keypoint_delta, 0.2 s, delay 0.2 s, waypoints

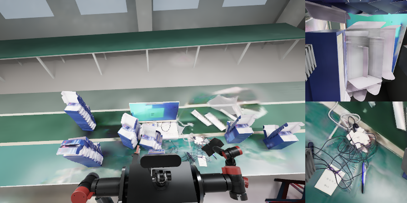R 423 1031 423, 0 81 59, 80 -35 49, 70. L -162 1168 433, 12 0 99, 0 -100 0, 69. Camera 1356, -2 75 66, 100 3 0

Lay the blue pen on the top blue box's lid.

R500500500 L500495498501495500500504501
